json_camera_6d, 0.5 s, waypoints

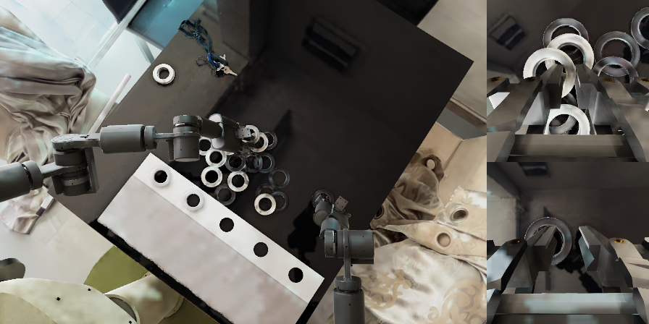R 271 129 1172, 24 -15 96, 80 58 -11, 28. L 19 -63 1210, 46 9 88, 16 97 -19, 14. Camera 1202, 0 -19 -98
{"right": {"position": [0.271, 0.129, 1.172], "rotation": [0.542, -0.798, -0.264, 0.804, 0.584, -0.111], "gripper": 0.028}, "left": {"position": [0.019, -0.063, 1.210], "rotation": [0.875, -0.228, -0.428, 0.161, 0.969, -0.187], "gripper": 0.014}}

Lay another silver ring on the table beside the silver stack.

{"right": {"position": [0.271, 0.126, 1.158], "rotation": [0.543, -0.797, -0.264, 0.804, 0.584, -0.111], "gripper": 0.031}, "left": {"position": [0.020, -0.064, 1.194], "rotation": [0.875, -0.228, -0.428, 0.161, 0.969, -0.187], "gripper": 0.011}}
